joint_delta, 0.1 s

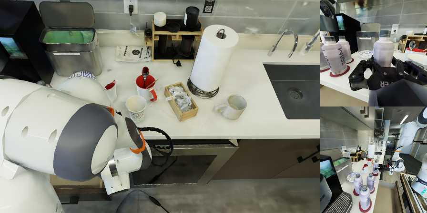R joints -15 14 -3 -164 144 92 0, 494 4 304, 95 31 -2, 31 -95 1, 64. Camera 13 -203 1047, 56 -3 -82, 2 -100 5

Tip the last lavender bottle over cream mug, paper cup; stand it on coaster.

R502498502494511506491460
